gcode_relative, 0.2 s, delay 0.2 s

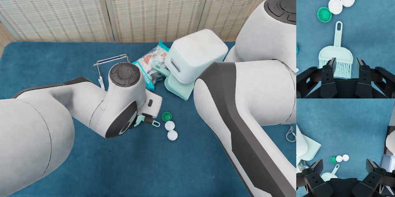R 323 -243 308, -5 0 -100, -100 -3 5, 85. L 364 0 113, 1 0 -100, -93 37 -1, 41. Camera 134 -41 858, 37 -1 -93, -7 -100 -1

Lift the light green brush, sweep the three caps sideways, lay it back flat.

T2 G91 G1 X1.2 Y-5.9 Z-13.1 A0.1 B0.1 C-1.7 S40.4
